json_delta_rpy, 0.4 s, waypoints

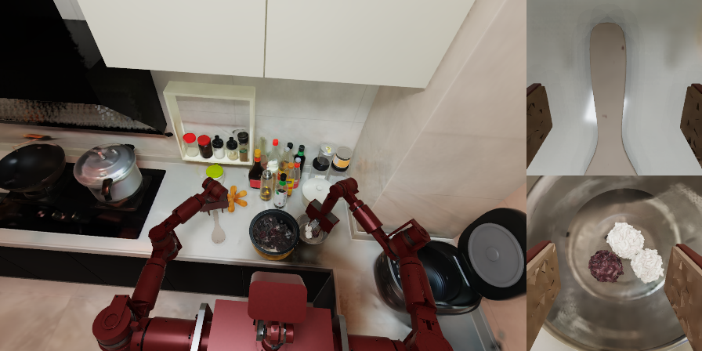R 528 -199 125, -3 12 -99, 69 72 6, 47. L 614 295 58, 13 2 -99, 29 -96 2, 60. Camera -95 33 1224, 64 2 -77, 7 -100 3

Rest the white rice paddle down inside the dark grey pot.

{"right": {"position": {"x": 0.0, "y": 0.0, "z": -0.1}}, "left": {"position": {"x": -2.0, "y": 3.9, "z": -44.5}, "rotation": {"roll": -0.2, "pitch": 0.4, "yaw": 0.1}, "grip": 0.62}}
